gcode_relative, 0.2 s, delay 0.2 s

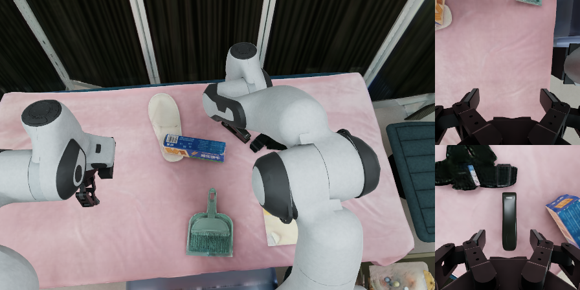R 619 -140 104, 0 -1 -100, -68 73 -1, 64. L 321 245 286, -5 -2 -100, -100 -1 5, 85. Camera -18 -43 1181, 44 -2 -90, -4 -100 1

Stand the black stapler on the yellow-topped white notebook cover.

T1 G91 G1 X-1.1 Y-0.1 Z-21.8 A0.0 B0.0 C0.0 S63.6
